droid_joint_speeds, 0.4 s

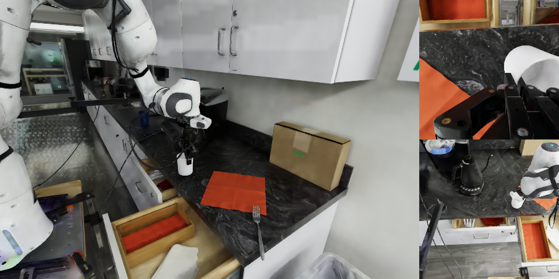R joints -11 24 22 -127 -12 151 20, 539 115 98, 0 5 -100, 2 100 5, 6. Camera 194 -592 511, 50 78 -37, 85 -53 2

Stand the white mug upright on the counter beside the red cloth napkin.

[-0.02, 0.08, -0.06, 0.02, -0.03, 0.06, -0.05, 1.00]
